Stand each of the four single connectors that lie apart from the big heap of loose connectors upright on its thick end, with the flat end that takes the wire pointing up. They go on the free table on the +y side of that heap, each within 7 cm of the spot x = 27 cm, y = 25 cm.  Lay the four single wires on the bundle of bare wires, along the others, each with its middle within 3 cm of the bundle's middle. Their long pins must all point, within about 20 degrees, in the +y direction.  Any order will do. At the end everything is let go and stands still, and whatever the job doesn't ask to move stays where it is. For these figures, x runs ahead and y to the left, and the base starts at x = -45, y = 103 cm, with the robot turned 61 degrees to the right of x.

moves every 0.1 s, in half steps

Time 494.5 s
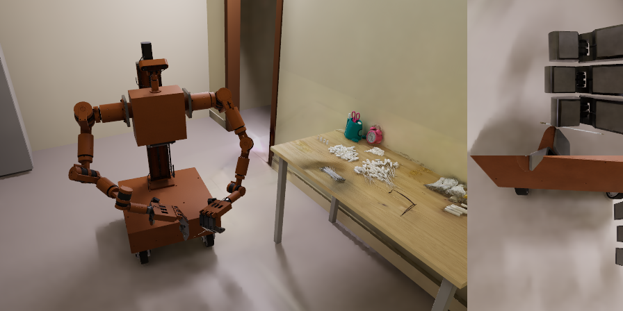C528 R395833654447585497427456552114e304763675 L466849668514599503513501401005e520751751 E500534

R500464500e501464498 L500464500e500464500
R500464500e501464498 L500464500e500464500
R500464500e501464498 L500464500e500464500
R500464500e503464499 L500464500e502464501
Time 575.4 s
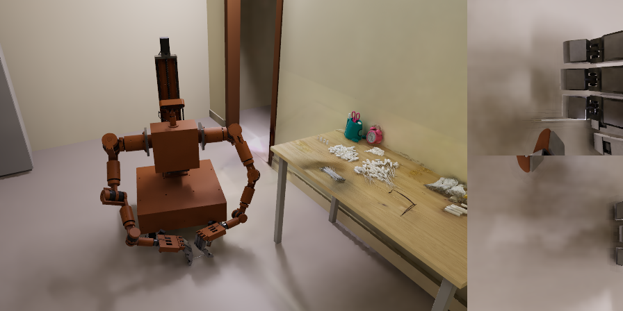C528 R393920691455589505427459555114e322830720 L457915698518598501481505402032e533819768 E500534

hold
hold
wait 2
R498502500500502498500
R500502502
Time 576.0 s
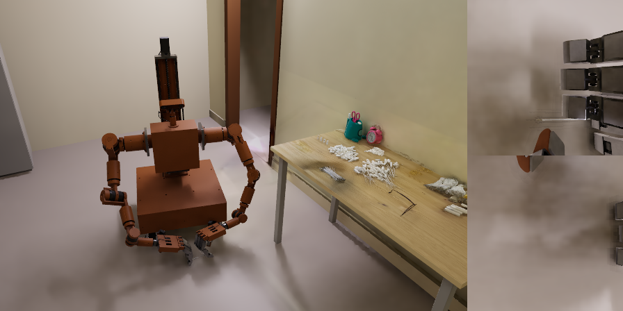C528 R393920690455589505427460555114e322830720 L457915698518598501481505402032e533819768 E500534

R500502502502502499500
R500504502503502497500
R500504502
R497504503500504498500
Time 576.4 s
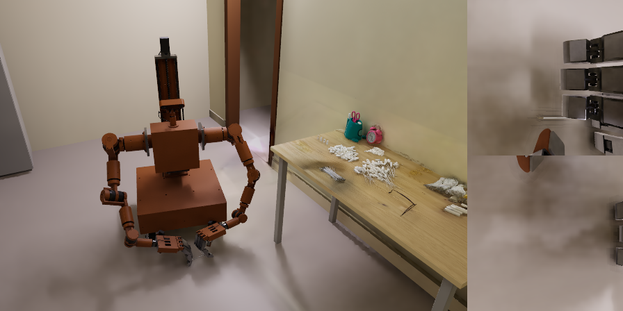C528 R392920690457590507427461556114e322829719 L457915699518598501481505402032e533819768 E500534

R497504503e489510510
R497506503501502496500
R499504504
R499502504503504497500
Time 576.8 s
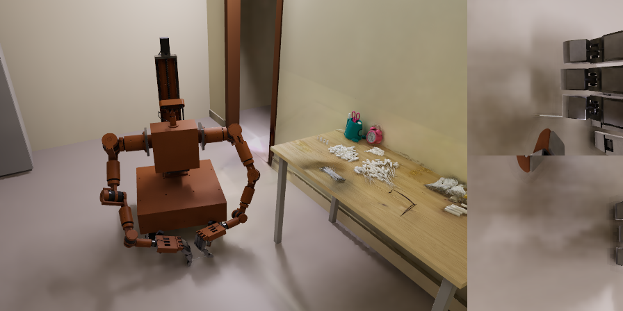C528 R392921691458591507427462557114e321830720 L457915699518598501481505402032e533819768 E500534

R499504504
R499504504
R500504502500504498500
R497504503501504496500
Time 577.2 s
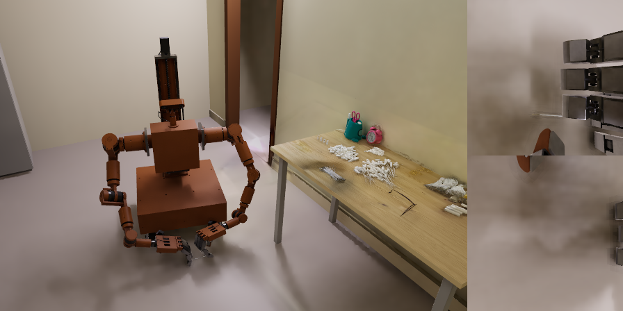C528 R392921691460591509428462558114e320831721 L457915699518598501481505402032e533819768 E500534

R497504503
R500504502501502496500
hold
hold
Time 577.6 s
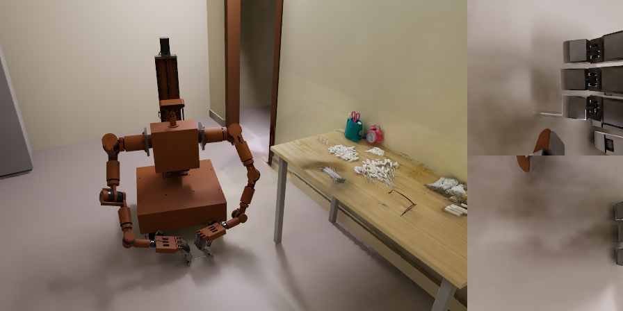C528 R392922692461592510428464559114e320831721 L457915699518598501481505402032e533819768 E500534

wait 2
R498500500
R496500499
R496502499
R496502499
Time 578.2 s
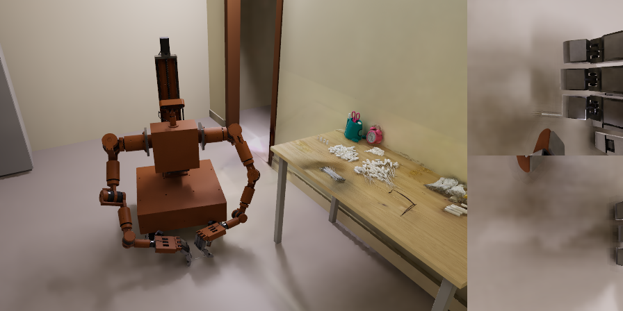C528 R392922692462592510428463559114e320831721 L457915699518598501481505402032e533819768 E500534

hold
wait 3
R498502500
hold
R498502500
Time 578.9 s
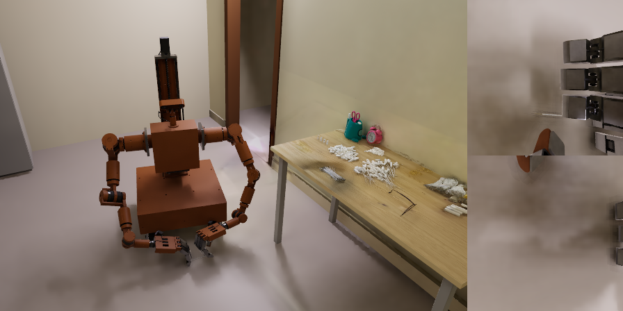C528 R391922692462592510428464559114e320831721 L457915699518598501481505402032e533819768 E500534

hold
hold
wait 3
L509500496
L518500492
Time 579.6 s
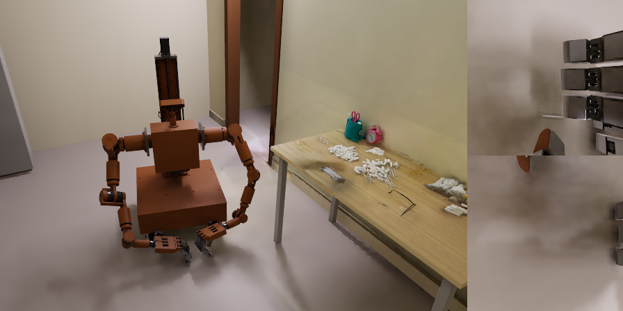C528 R391922692462592510428464559114e320831721 L458915698518598501481505402032e533819768 E500534

L521502491
L519502490
L512500495
hold
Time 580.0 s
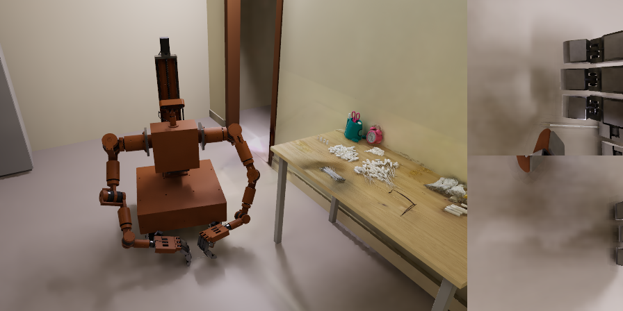C528 R391922692462592510428464559114e320831721 L462915696518598501482505402032e533818768 E500534

hold
hold
R500500498500500502500
R500498498499498504500
R500496498499496506500
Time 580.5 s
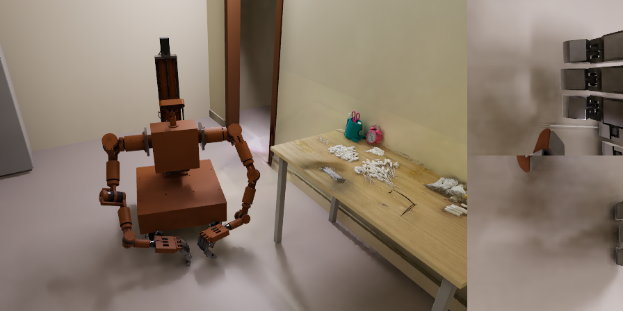C528 R391921692460591509428463558114e319831721 L462915696518598501482505402032e533818768 E500534

R503492497498496508500
R503492497496498507500
R501496494497498505500
R501496496499496506500e502500499
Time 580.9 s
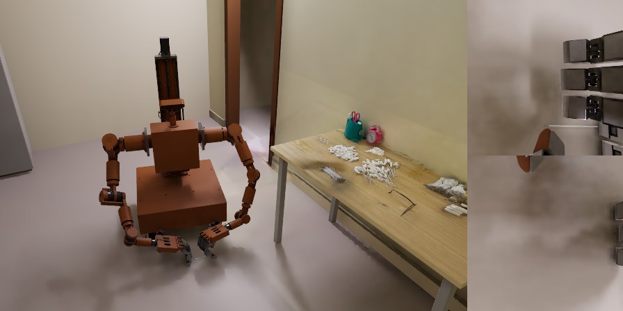C528 R391920691456589507428460557114e319832722 L462915696518598501482505402032e533818768 E500534

R503492497499496506500
R503492497497496505500
R503494497497496505500
R504490499496498507500
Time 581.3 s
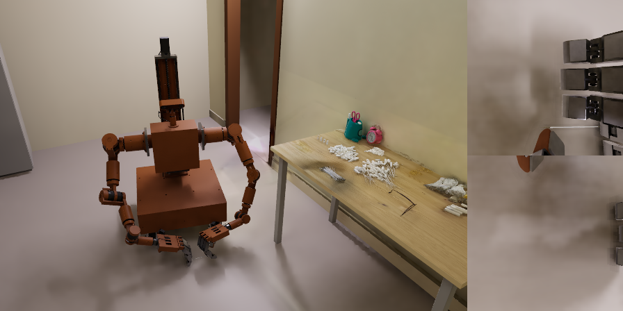C528 R392918690452587504429458556114e319832722 L462915696518598501482505402032e533818768 E500534

R506484499496500509500
R508480502495500511500
R508478502495500511500
R510478502495500511500
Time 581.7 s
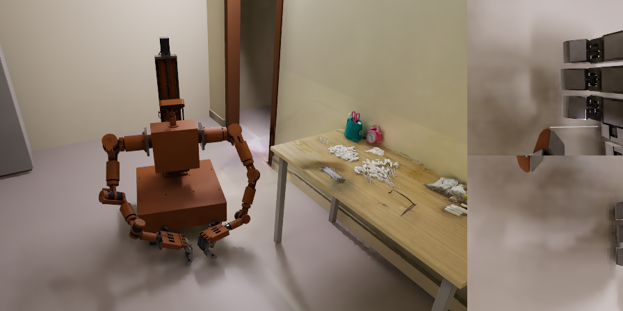C528 R394914690445583502432454557114e317834724 L462915696518598501482505402032e533818768 E500534

R508480502493500511500
R510482502493498513500
R512486503495500513500
R510488500493500513500
